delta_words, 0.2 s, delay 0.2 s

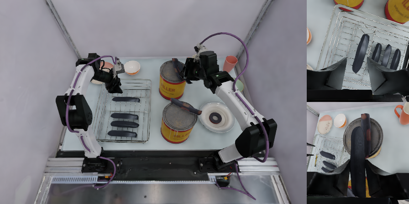R 144 674 576, -38 52 77, 91 36 21, 37. L -201 766 561, 74 66 13, 25 -8 -97, 53. Camera 953, -2 86 52, 100 2 0

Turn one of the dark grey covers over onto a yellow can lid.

R right 40 down 4 away 9 tipaway 4 cw 2 tipright 9 close 13 L right 2 down 29 near 17 cw 13 tipleft 10 open 1
